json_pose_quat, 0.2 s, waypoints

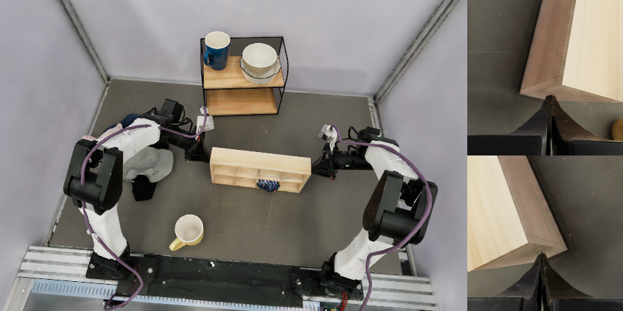R 329 -251 110, 20 85 -50, 85 -40 -35, 0. L 342 78 109, -6 -88 -47, -91 -15 39, 0. Camera -83 -14 921, 48 1 -88, 7 -100 2
{"right": {"position": [0.329, -0.251, 0.110], "rotation": [0.386, -0.772, -0.390, -0.321], "gripper": 0.000}, "left": {"position": [0.342, 0.078, 0.109], "rotation": [0.446, 0.712, -0.476, 0.259], "gripper": 0.000}}

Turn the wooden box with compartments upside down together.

{"right": {"position": [0.312, -0.235, 0.145], "rotation": [0.426, -0.751, -0.375, -0.338]}, "left": {"position": [0.327, 0.063, 0.150], "rotation": [0.472, 0.675, -0.494, 0.277]}}
